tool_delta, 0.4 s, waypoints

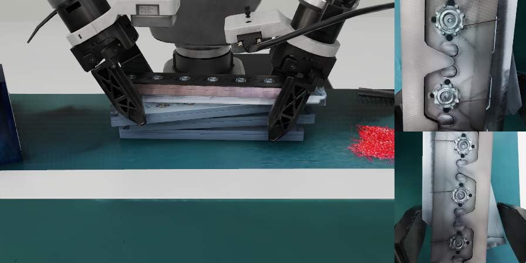R -63 223 517, 47 88 -5, -8 -1 -100, 65. L 79 246 519, -34 94 4, 7 -2 100, 66. Camera 264, -1 45 89, 100 2 0

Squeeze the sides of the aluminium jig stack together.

R500494500502500500482 L500495499500500500481
